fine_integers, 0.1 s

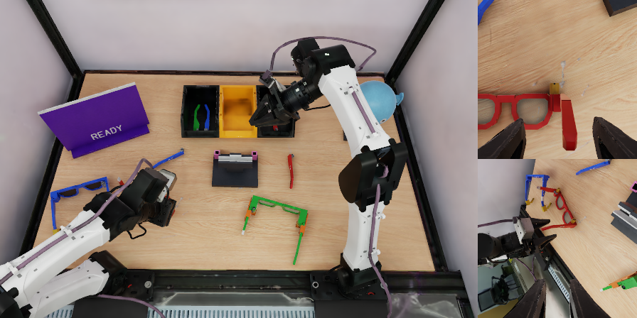R 333 -56 282, -19 78 -59, 33 -52 -79, 18. L 192 184 98, 45 -18 -87, -37 -93 0, 50. Camera -164 -6 964, 50 -1 -87, 0 -100 1
33338,-5632,28232,-21543,-4796,175,1775,19229,18445,9830,28953,-5633,7587,5027

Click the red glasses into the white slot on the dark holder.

33338,-5632,28232,-21543,-4796,175,1725,20161,17779,8368,28914,-5662,7891,5010
